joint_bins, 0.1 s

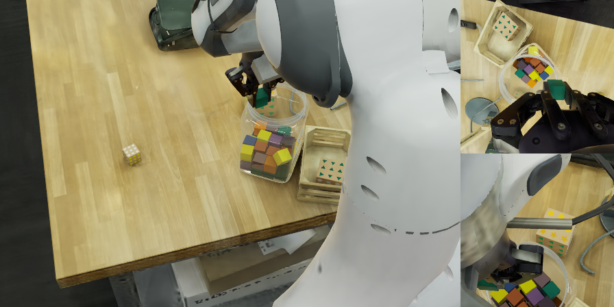R joints -2 6 -15 -135 3 142 -17, 492 -156 227, 2 0 -100, 6 100 0, 26. Camera -168 282 1042, 54 -31 -78, -49 -87 0

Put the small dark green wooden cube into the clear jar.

126 130 127 130 128 128 125 0
